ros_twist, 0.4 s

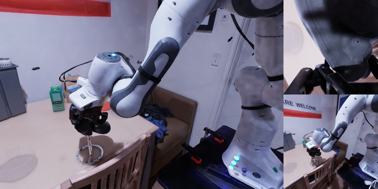R 476 450 242, 40 15 -90, -44 -84 -33, 66. Camera -77 633 652, 68 -60 -42, -64 -77 6

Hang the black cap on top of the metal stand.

twist: {linear: {x: 0.000, y: -0.001, z: 0.000}, angular: {x: 0.00, y: 0.00, z: 0.00}}
gripper: {position: 0.027}
